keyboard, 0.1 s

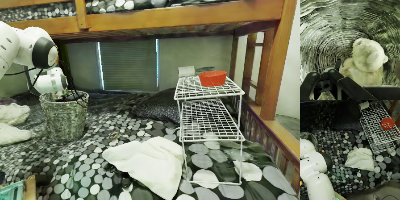R -532 435 972, 9 99 -6, -12 -5 -99, 82. Camera 544, -1 30 95, 100 4 0

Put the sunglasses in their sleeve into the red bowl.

> r3
